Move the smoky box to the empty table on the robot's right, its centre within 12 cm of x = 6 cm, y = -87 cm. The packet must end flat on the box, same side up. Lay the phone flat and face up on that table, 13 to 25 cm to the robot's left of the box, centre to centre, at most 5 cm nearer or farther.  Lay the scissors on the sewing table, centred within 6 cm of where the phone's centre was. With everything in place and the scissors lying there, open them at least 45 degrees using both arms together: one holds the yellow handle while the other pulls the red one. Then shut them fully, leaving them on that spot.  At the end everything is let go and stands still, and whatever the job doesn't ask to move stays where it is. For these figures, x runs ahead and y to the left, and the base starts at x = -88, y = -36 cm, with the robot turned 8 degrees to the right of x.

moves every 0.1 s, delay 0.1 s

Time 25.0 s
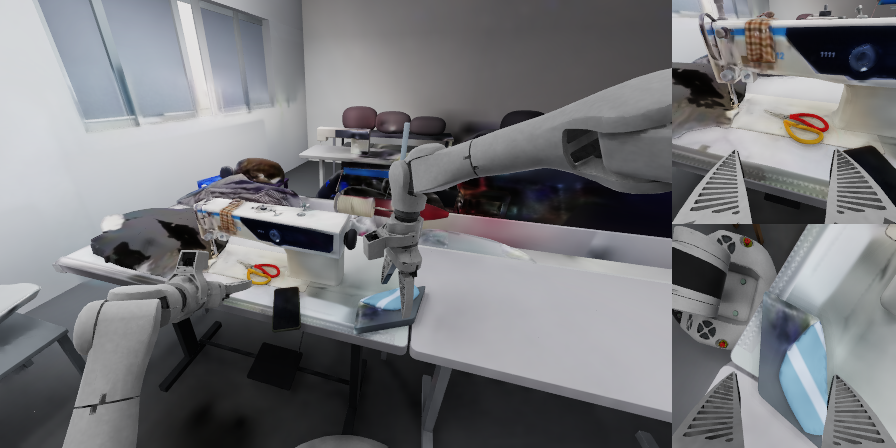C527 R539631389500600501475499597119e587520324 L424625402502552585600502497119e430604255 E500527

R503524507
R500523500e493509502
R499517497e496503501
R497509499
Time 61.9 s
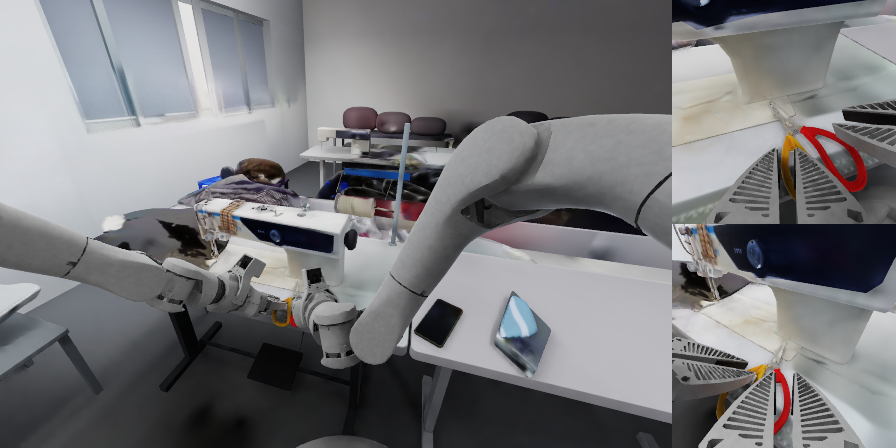C527 R479634396476555580596500529022e558527327 L461642400538570561584502445020e400512307 E500527

R500506493e496504500
R498502497
R499502498
R499502498
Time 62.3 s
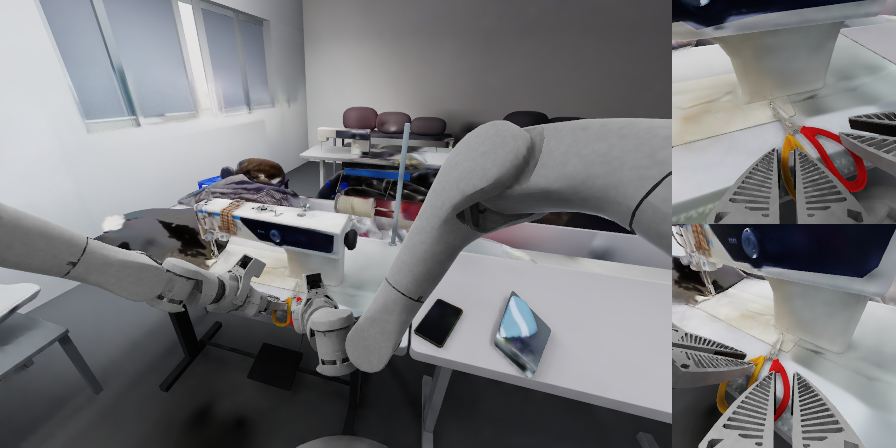C527 R480636394477556580596500527022e556528327 L461642400538570561584502445020e400512307 E500527

R498501498
R498501498
R499501498
hold
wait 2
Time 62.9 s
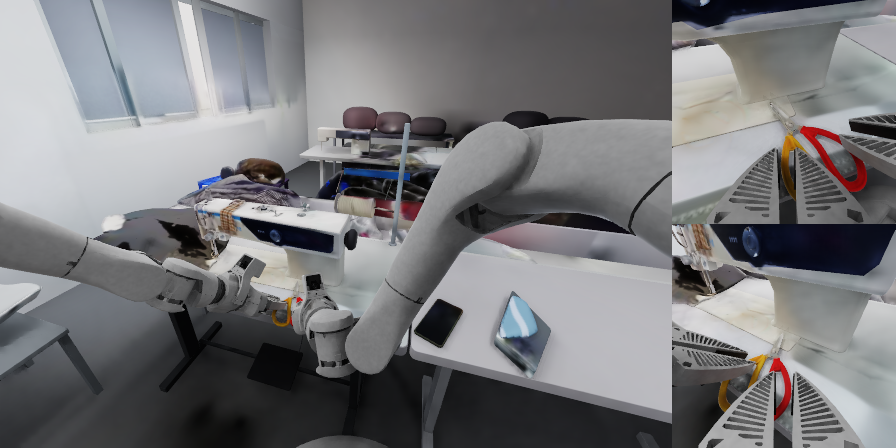C527 R479636393477556580596501527022e556528327 L461642400538570561584502445020e400512307 E500527

hold
R501506504 L499500499
R502511508 L498501498500499500500
R502514507 L498502499
R503514504 L498502499
R502511501 L498501500
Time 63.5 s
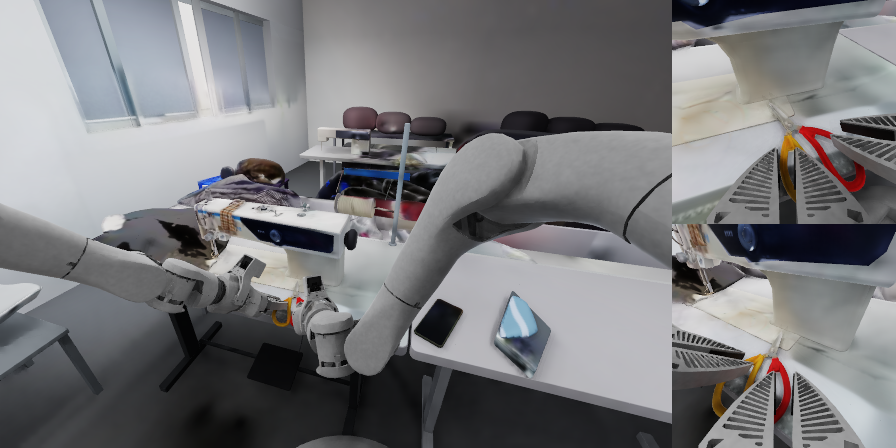C527 R479639395477556580596501526022e556531327 L461642399538570561584501445020e400512307 E500527

R502508500 L498501500
R501506500e495499500 L498501500
R501504500e495498500 L498501500
hold
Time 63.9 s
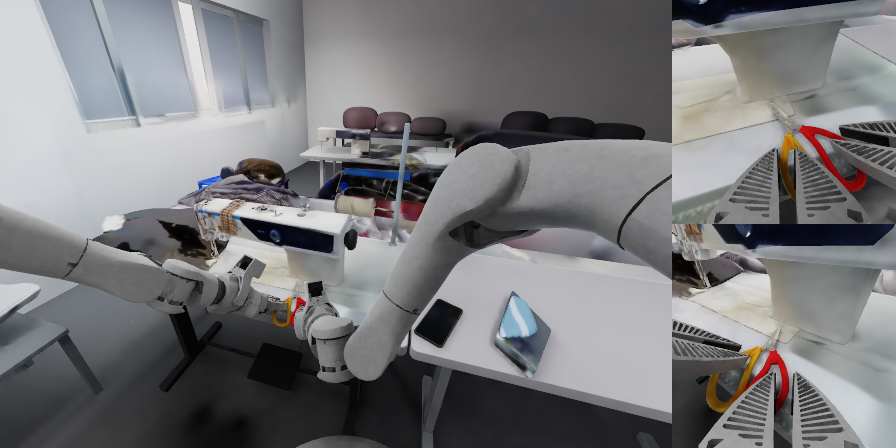C527 R480643395478556580596501526022e556533327 L461642399538570561584501446020e400512307 E500527

R500500502
R501501502500499499495 L499500500500500500495
R501500502500499499495 L500500500500500500495
R501500501500500500491 L500500500500500500490
